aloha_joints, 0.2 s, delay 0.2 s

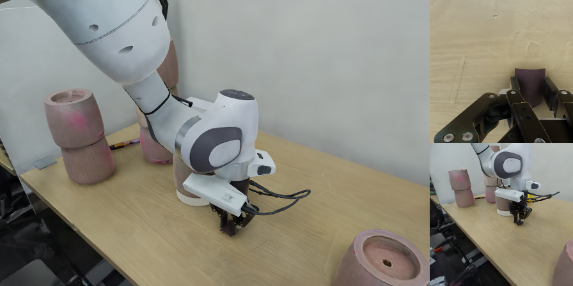R joints -8 16 -5 -135 2 149 -14, 488 -113 17, -5 0 -100, 1 100 -1, 32. Camera 76 -368 556, 69 50 -52, 59 -81 0
[-0.134, 0.274, -0.079, -2.360, 0.036, 2.605, -0.249, 0.36]

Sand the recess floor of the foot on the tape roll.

[-0.134, 0.273, -0.079, -2.361, 0.036, 2.605, -0.249, 0.53]
